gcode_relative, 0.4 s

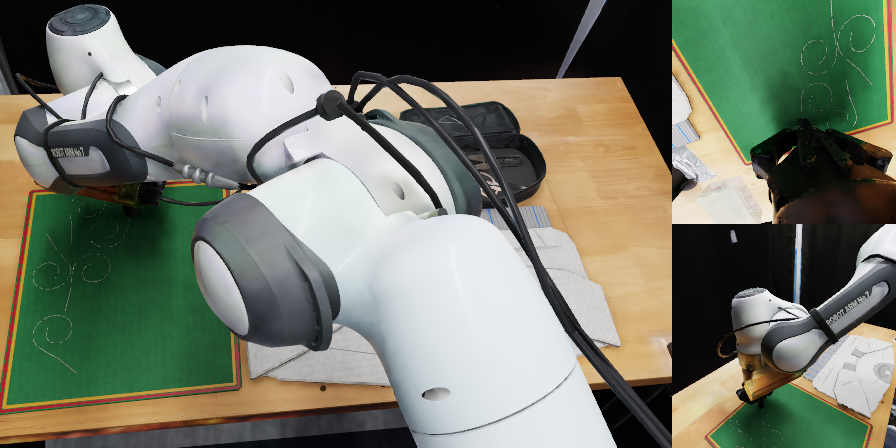R 618 420 15, -1 0 -100, 28 96 -1, 0. Camera -8 214 856, 57 -10 -81, -6 -100 8

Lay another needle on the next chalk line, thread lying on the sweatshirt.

G91 G1 X-3.6 Y-7.3 Z80.5 A-0.1 B0.1 C1.2 S0.3
